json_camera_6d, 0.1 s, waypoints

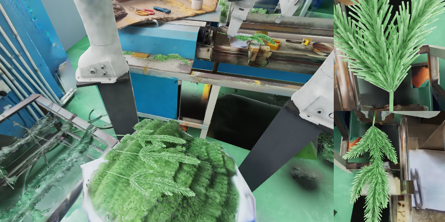R 504 -437 793, -18 54 83, 29 -77 56, 78. L 325 -394 896, -12 60 79, -38 71 -60, 8. Camera 380, 0 -67 -75
{"right": {"position": [0.504, -0.437, 0.793], "rotation": [-0.942, -0.336, 0.018, 0.287, -0.775, 0.563], "gripper": 0.078}, "left": {"position": [0.325, -0.394, 0.896], "rotation": [0.919, 0.371, -0.137, -0.375, 0.709, -0.597], "gripper": 0.008}}

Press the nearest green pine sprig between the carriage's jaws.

{"right": {"position": [0.503, -0.436, 0.793], "rotation": [-0.941, -0.339, 0.021, 0.293, -0.777, 0.557], "gripper": 0.078}, "left": {"position": [0.331, -0.383, 0.907], "rotation": [0.909, 0.402, -0.107, -0.385, 0.713, -0.586], "gripper": 0.000}}
